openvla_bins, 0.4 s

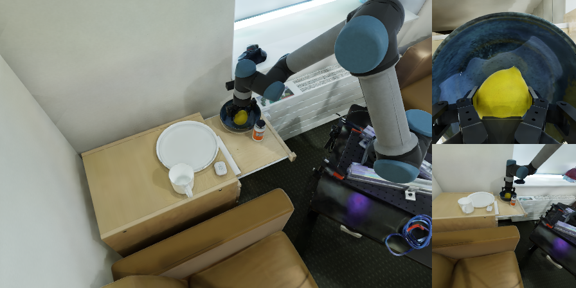R 110 -127 1270, 0 54 84, 94 -29 18, 61. Camera 1042, 0 -55 -84

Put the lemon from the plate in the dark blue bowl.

128 128 128 128 128 128 62
